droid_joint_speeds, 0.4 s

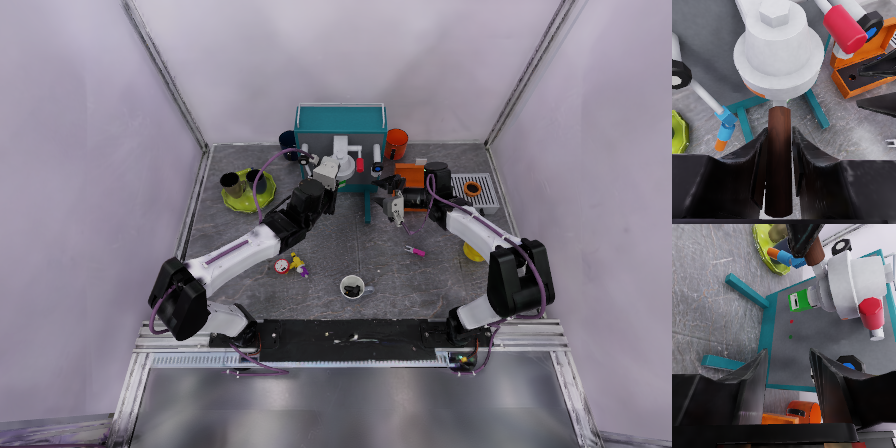R joints 14 86 54 2 -57 -85, 364 -76 202, 23 94 -26, 56 9 82, 45. L joints -43 79 57 2 -20 -4, 350 54 229, 87 -36 -33, -39 -92 -3, 22. Camera -171 29 951, 50 1 -87, 0 -100 -1

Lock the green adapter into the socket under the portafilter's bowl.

[0.00, 0.00, 0.00, 0.00, 0.00, 0.00, 0.46, -0.33, 0.38, 0.44, -0.38, -0.88, -0.52, 1.00]
